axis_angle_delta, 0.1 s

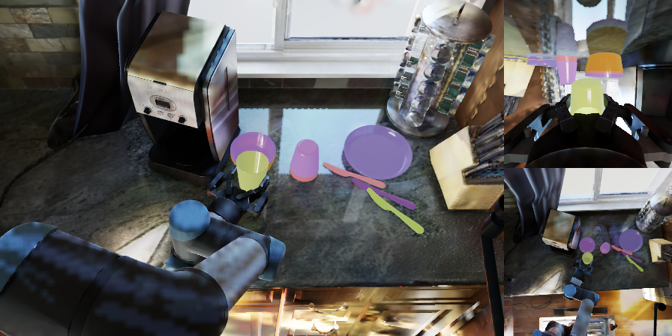R 530 -87 108, 88 -46 -7, 46 89 -3, 66. Camera -85 -101 997, 58 1 -81, 2 -100 0

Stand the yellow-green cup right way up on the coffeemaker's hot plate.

position: 0.0 0.0 0.1; rotation: 0.83 -0.55 0.02 1.8; gripper: 2.6
